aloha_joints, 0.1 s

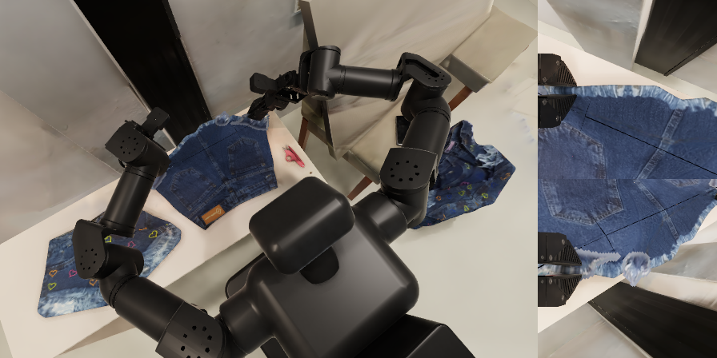R joints -63 -66 69 -110 -58 48 21, 520 -203 90, 36 44 -82, 84 -54 8, 11. L joints -74 29 -75 -85 -10 72 -78, 555 142 88, 12 -6 -99, -95 -31 -9, 9. Camera 36 84 1038, 25 -19 -95, -60 -80 0
[-1.291, 0.513, -1.307, -1.490, -0.166, 1.257, -1.367, 0.09, -1.103, -1.158, 1.207, -1.921, -1.005, 0.836, 0.359, 0.10]

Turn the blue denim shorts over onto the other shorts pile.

[-1.284, 0.561, -1.272, -1.573, -0.170, 1.269, -1.352, 0.00, -1.094, -1.197, 1.192, -1.971, -1.020, 0.809, 0.326, 0.00]
